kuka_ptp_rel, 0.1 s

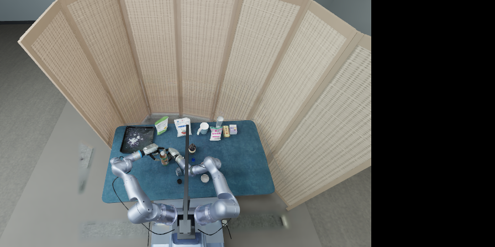R joints 91 -104 12 -73 -12 48 6, 418 165 116, -32 84 -43, 93 36 0, 52, tips -20 92 114, -43 139 132, -35 75 73, -49 70 65, -64 71 56. L joints -64 -79 47 -52 81 98 -71, 386 173 230, -46 -72 -52, 69 -66 30, 56, tips 11 88 124, 30 138 143, 37 66 97, 46 70 74, 63 69 66. Camera -108 -5 1397, 56 0 -83, -1 -100 -1

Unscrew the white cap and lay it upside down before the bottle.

R: PTP_REL {A1 -0.03, A2 0.00, A3 0.00, A4 0.00, A5 -0.06, A6 0.00, A7 0.01}
R: GRIP(2.7)
L: PTP_REL {A1 0.90, A2 -1.04, A3 -0.31, A4 3.52, A5 -0.40, A6 -1.39, A7 -6.01}
L: GRIP(52.2)
